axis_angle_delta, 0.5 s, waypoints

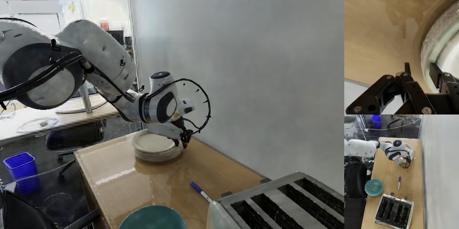R 800 174 63, 31 11 -94, -33 94 0, 36. Camera 263 -455 525, 58 73 -36, 77 -64 -6

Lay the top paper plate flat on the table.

position: -0.8 2.0 -0.9; rotation: 0.04 -0.93 -0.35 0.1; gripper: 3.6
